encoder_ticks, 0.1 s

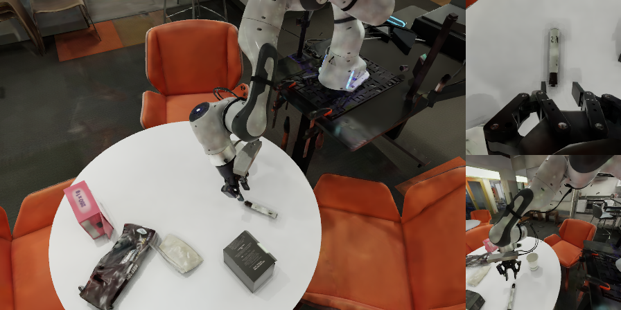R joints -6 59 20 -89 8 135 58, 617 195 70, -21 37 -90, 86 50 0, 44. Camera 1001 671 972, -38 -53 -76, -82 57 1
1974,2714,2274,1035,2141,3586,2710,44

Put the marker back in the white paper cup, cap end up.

1981,2720,2271,1028,2145,3603,2714,44
